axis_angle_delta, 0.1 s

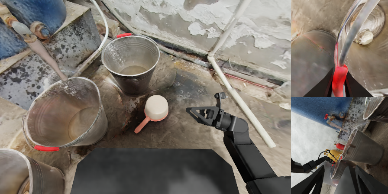R 424 -142 369, 30 94 15, 39 2 -92, 56. L 76 710 340, -18 -5 -98, 34 -94 -2, 18. Base. Camera 220 24 823, 50 2 -87, 1 -100 -1

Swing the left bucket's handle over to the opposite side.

right rotation: -0.74 -0.36 -0.57 0.1; gripper: 5.6
left position: 0.6 -0.6 2.3; rotation: -0.70 -0.71 0.05 2.5; gripper: 1.5
base: 0.0 0.0 0.0
